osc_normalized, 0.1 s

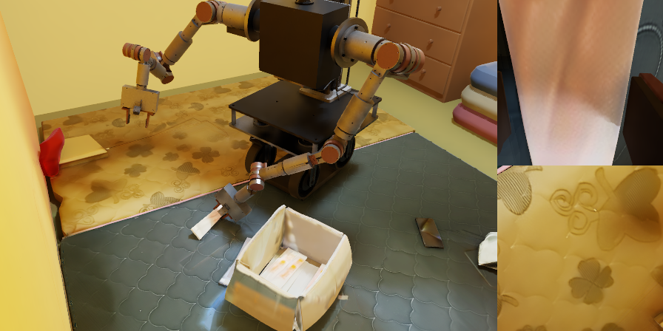R 460 -452 359, 30 -1 -96, 61 -77 20, 72. L 371 -65 32, 8 -64 -77, 10 -76 64, 44. Camera 1320 938 1210, -62 -55 -56, -66 75 0

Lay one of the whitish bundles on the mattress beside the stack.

[0.000, 0.000, 0.000, 0.000, 0.000, 0.000, -0.98, 0.000, 0.000, 0.000, 0.000, 0.000, 0.000, -0.20]
